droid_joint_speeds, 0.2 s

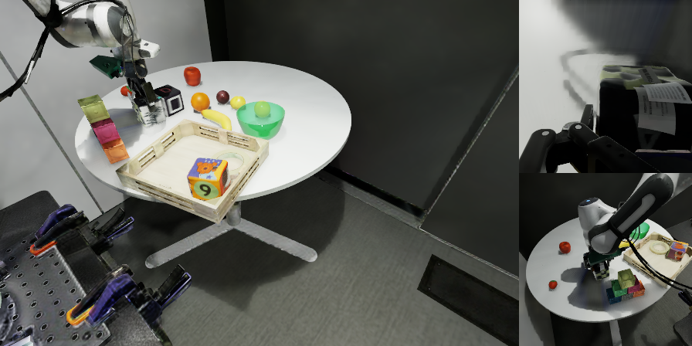R joints 25 49 13 -89 -12 137 49, 563 411 54, -1 0 -100, 8 100 0, 88. Camera 206 -426 480, 55 50 -67, 66 -75 -2

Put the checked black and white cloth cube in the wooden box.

[-0.01, 0.01, 0.01, 0.01, -0.01, 0.00, 0.00, 0.00]
